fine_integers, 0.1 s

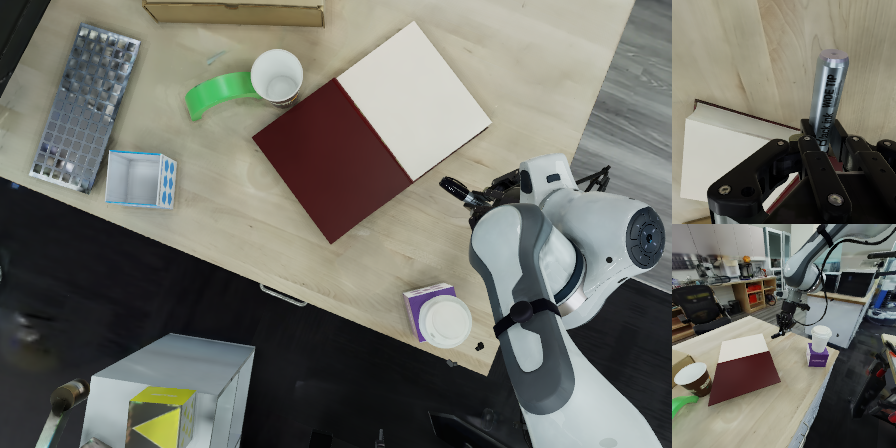R 673 100 96, 13 34 -93, -94 34 0, 20. Camera 552 320 1026, 4 1 -100, 21 -98 0
67288,10038,9561,-16191,23069,3027,2044

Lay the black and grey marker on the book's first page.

71471,13094,8998,-14860,24134,2632,2
